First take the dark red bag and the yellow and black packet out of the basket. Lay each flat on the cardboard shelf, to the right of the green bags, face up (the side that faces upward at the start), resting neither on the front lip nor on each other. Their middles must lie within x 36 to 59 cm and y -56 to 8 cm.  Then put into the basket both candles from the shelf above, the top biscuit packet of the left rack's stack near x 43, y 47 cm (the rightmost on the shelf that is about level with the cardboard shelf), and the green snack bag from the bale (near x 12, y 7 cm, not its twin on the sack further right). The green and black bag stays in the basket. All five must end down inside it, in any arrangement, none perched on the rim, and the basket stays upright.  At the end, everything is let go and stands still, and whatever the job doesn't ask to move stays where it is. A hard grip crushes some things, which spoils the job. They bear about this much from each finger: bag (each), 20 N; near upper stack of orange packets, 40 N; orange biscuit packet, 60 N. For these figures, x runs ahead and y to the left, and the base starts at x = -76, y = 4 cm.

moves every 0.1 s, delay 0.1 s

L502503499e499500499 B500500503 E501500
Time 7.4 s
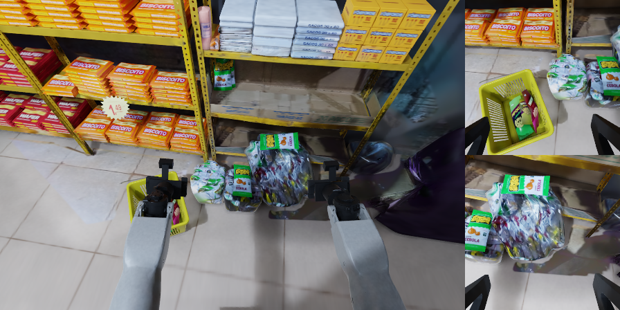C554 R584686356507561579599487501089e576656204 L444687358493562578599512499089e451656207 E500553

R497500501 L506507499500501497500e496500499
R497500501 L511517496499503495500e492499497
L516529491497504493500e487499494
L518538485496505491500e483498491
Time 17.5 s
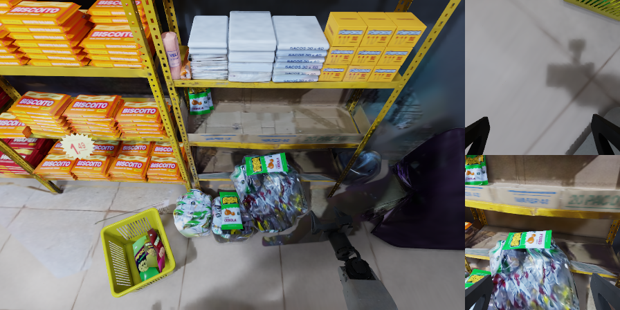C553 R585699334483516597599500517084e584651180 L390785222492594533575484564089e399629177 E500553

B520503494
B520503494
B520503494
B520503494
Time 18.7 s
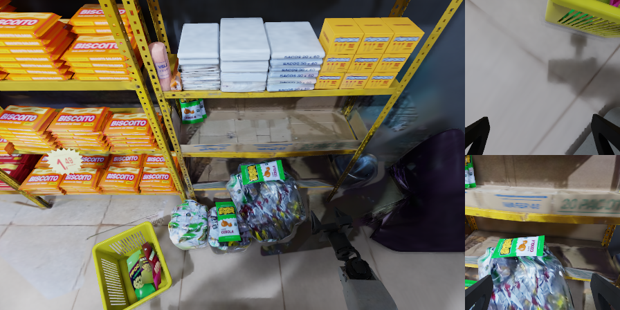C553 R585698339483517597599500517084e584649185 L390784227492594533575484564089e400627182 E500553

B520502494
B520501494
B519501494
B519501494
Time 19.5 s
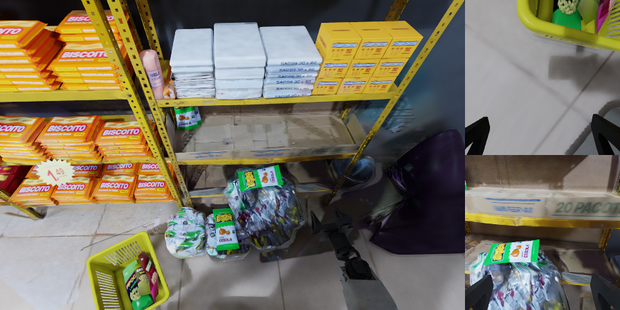C553 R582699337484517597599500516084e580651183 L386786226492594533576484563089e395629181 E500553

B520501494
B520501494
B520501494
B520502494
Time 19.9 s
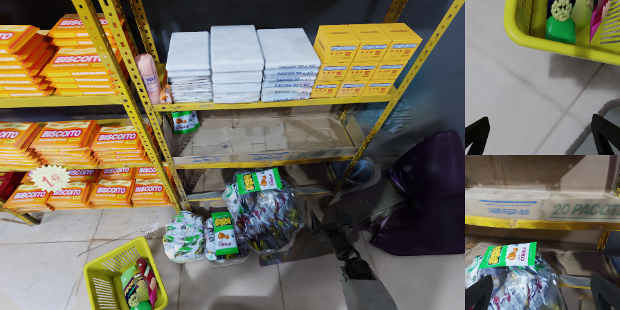C553 R583697339484517597599500516084e580649185 L387784228493594533576484563089e396627183 E500553

B520502494
B520502494
B519501494
B519501494
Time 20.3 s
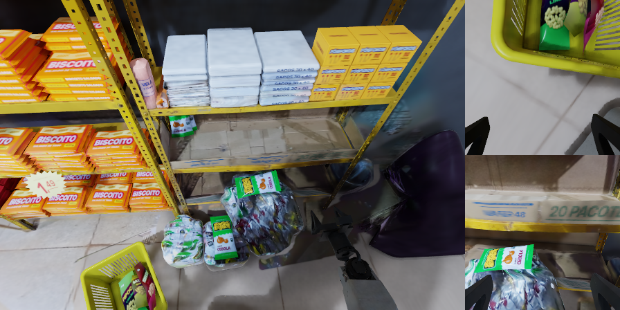C553 R586697339484517597599500516084e584648185 L390783227492594533576484563089e400627183 E500553

B519501494
B520502494
B520502494
B520502494
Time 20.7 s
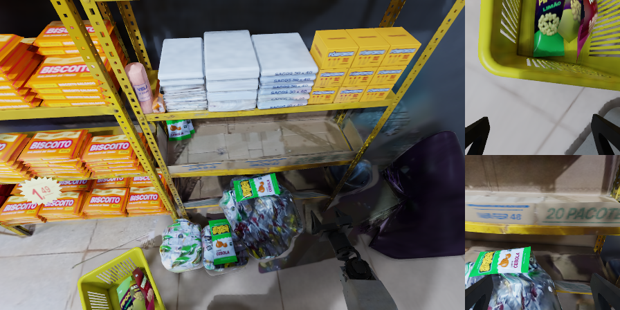C554 R585698336484517597599500517084e583650182 L390785224492594533576484563089e399628179 E500553

B520502494
B520502494
B520501494
B520501494
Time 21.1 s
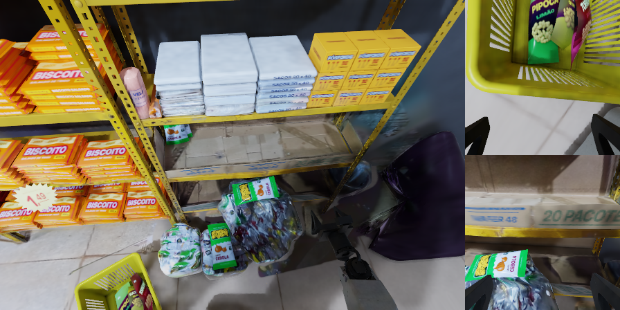C553 R583699338484517597599500516084e581650184 L387785227492594533576484563089e396628182 E500553

B520501494
B520502494
B520502494
B519502494
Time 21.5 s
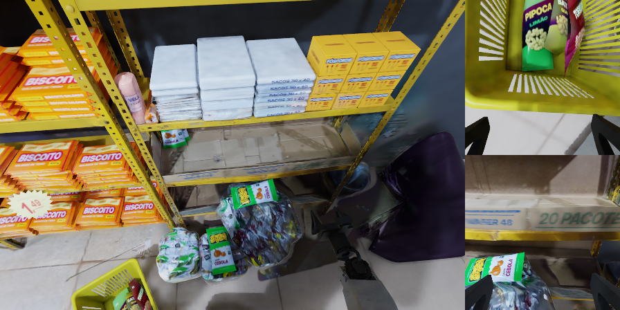C553 R585699337484517597599500516084e583651183 L389786226492594533576484563089e399629181 E500553

B519502494
B519501494
B520501494
B520501494
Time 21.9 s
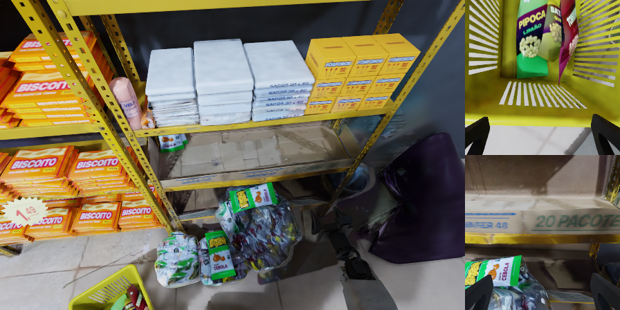C554 R587700334484517597599500516084e585651180 L391786223492594533576484563089e401630179 E500553

B520502494
B520502494
B520502494
B520502494
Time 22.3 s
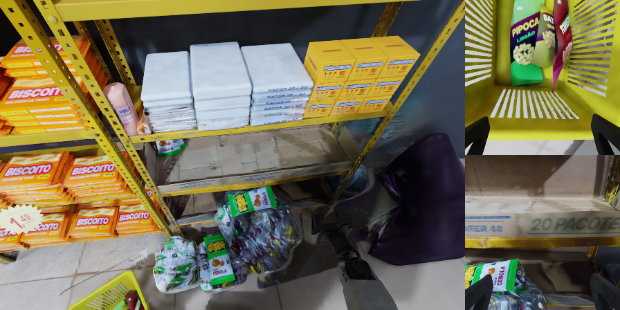C553 R584699335485517598599500515084e580650181 L387785226493594534577484562089e396629181 E500553

B520502494
B520502494
B520501494
B520501494
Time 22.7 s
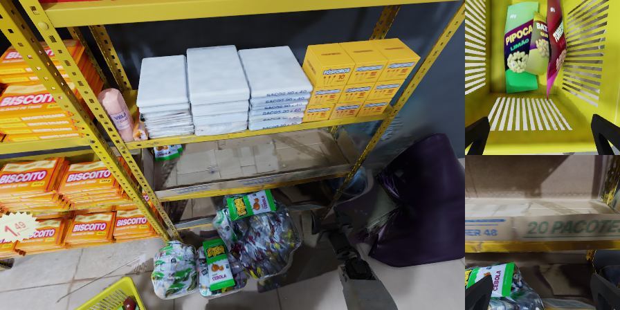C552 R583695344484517597599500517084e582646190 L388781232492594533576484563089e398625187 E500553

B520501494
B520502494
B514501495
B509501497
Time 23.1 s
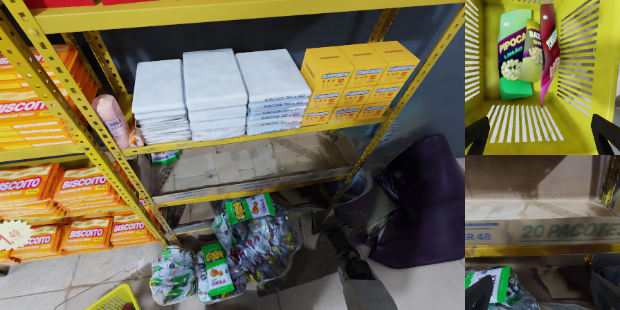C553 R582698337484517597599500516084e580649183 L386784226492594533576484563089e396628181 E500553

hold
hold
hold
hold
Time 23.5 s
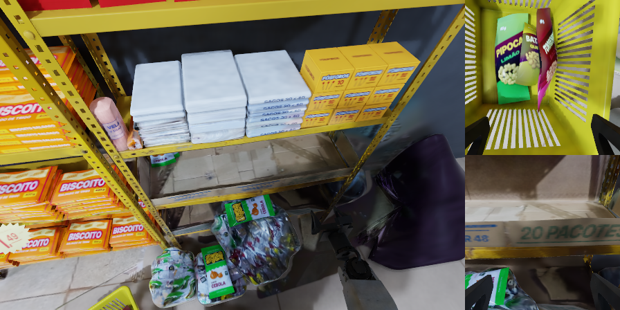C553 R587697331484517597599500516084e584648177 L391783222493594534576483563089e402628178 E500553

L505514501501501498492
L510529502501502495492
L511530503500501496500
L517527508500501495494
L516527509501502495494
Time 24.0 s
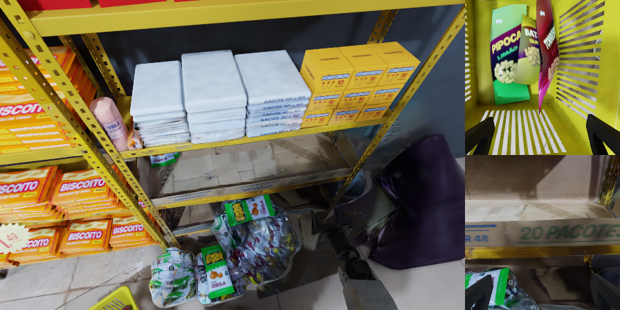C553 R587697331484517597599500516084e584648177 L392792221498594534576479561079e409635182 E500553

L508525505500502497493
L508520505
L508513506500500498500
L509511506
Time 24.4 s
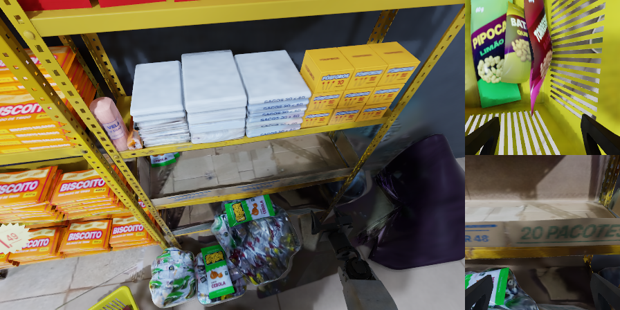C553 R587697331484517597599500516084e584649177 L395800222503594535577475559071e424645193 E500553

L508513505500501498500e504513504
R501502499 L507517503500502497493e493516495
R501504499 L501521496499502498493
R501505499 L499522495499501498493
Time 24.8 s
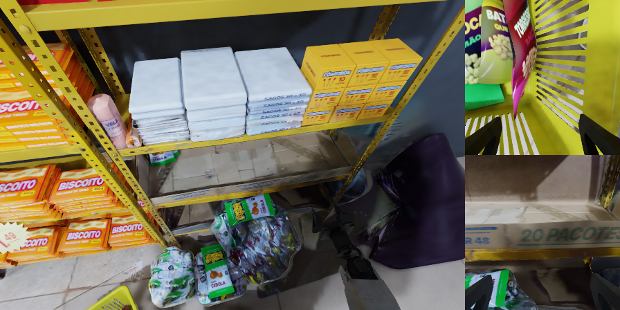C553 R587693332484516597599500516084e584649176 L400802225508593536576471558065e429648198 E500553

R500503500 L503523499500502497500
L505523501500502497494
L504524501500502497500
L504523501500502497494
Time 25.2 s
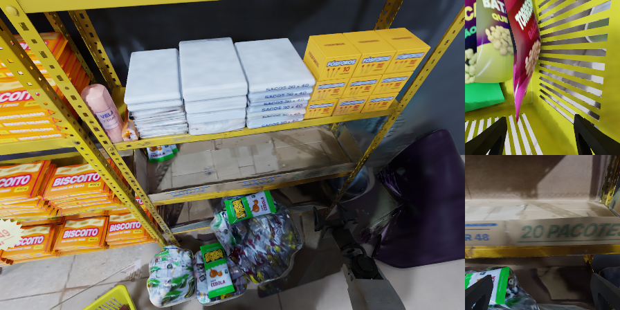C553 R584690336483517597598500517084e584651179 L400804227512593535576469557057e427650201 E500553

L503521500
L502516500500501499500
R500497499 L502513501500501498500
R501496500 L503512502
